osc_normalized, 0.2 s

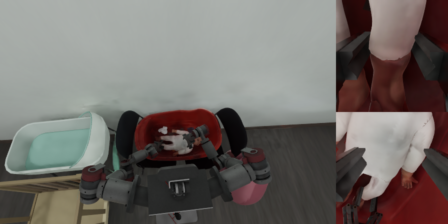R 377 -147 178, 17 9 -98, -92 -35 -19, 63. L 419 64 27, 29 -32 -90, -87 31 -38, 44. Camera -114 37 1628, 49 -3 -87, -10 -99 -2

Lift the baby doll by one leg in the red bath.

[-0.019, -0.004, -0.081, -0.046, -0.022, 0.188, -0.53, -0.044, -0.003, 0.019, -0.016, 0.096, 0.108, 1.00]
